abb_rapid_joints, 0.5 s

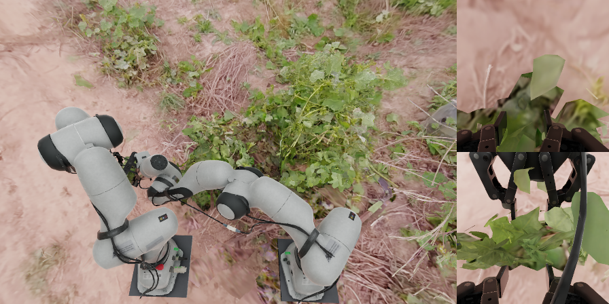R joints 54 82 17 -53 -17 167 -9, 378 509 66, 17 56 -81, 97 -25 2, 51. L joints 31 42 10 -112 -26 130 -15, 404 594 57, -11 -38 -92, 97 -26 -1, 50. Camera -151 31 1277, 50 0 -87, 3 -100 2
T_ROB_R: MoveAbsJ [54.2,81.7,16.6,-52.8,-17.0,167.0,-8.9], vmax, fine, tool0;
T_ROB_R: g_MoveTo 50.9;
T_ROB_L: MoveAbsJ [30.7,41.7,9.8,-112.3,-25.6,130.0,-15.1], vmax, fine, tool0;
T_ROB_L: g_MoveTo 49.9;

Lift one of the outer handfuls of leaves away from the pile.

T_ROB_R: MoveAbsJ [56.1,83.3,13.8,-51.7,-17.1,166.7,-6.4], vmax, fine, tool0;
T_ROB_R: g_MoveTo 50.5;
T_ROB_L: MoveAbsJ [31.6,43.6,9.8,-111.1,-26.2,130.5,-14.0], vmax, fine, tool0;
T_ROB_L: g_MoveTo 50.5;
